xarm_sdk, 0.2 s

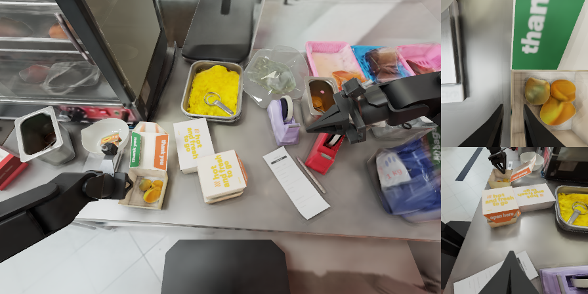R 479 -185 222, -3 83 -55, 100 4 0, 0. L 407 300 42, 34 -13 -93, -9 -99 11, 23. Base. Camera 220 27 595, 49 0 -87, 0 -100 0
right.set_servo_cartesian([478.5, -184.5, 221.5, -179.7, -56.7, 91.8])
right.set_gripper_position(0)
left.set_servo_cartesian([406.7, 300.0, 42.1, 173.3, -20.2, -2.9])
left.set_gripper_position(194)
base.move(0.0, 0.0, 0.0)

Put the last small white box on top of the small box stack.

right.set_servo_cartesian([478.6, -184.4, 221.5, -179.6, -56.7, 91.7])
left.set_servo_cartesian([406.1, 298.6, 41.3, 173.0, -20.2, -3.3])
left.set_gripper_position(9)
